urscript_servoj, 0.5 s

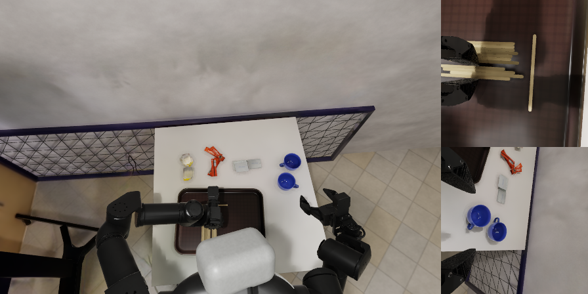R joints 18 -7 -29 -152 19 71 60, 377 -351 245, 79 19 -59, 24 -97 1, 92. L joints -70 32 -109 -106 146 6 67, 295 53 23, 0 1 -100, -3 -100 -1, 21. Camera 73 20 1316, 44 -1 -90, -4 -100 -1
servoj([0.3095, -0.1262, -0.5051, -2.6591, 0.3259, 1.2331, 1.0503]) # right
rq_move(0) # right
servoj([-1.2132, 0.5612, -1.9059, -1.8444, 2.5547, 0.0988, 1.1699]) # left
rq_move(196) # left

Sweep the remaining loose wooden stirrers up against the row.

servoj([-1.2152, 0.5706, -1.9045, -1.8476, 2.5554, 0.1060, 1.1651]) # left
rq_move(224) # left
